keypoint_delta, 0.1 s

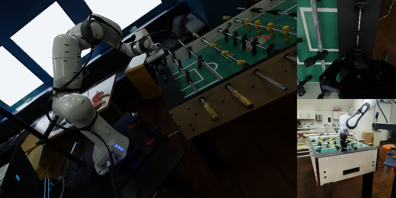R -182 528 1114, 0 100 0, -99 0 -11, 47. Camera 663, -30 51 81, 86 51 0

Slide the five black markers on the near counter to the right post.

R500500500460500495540500505
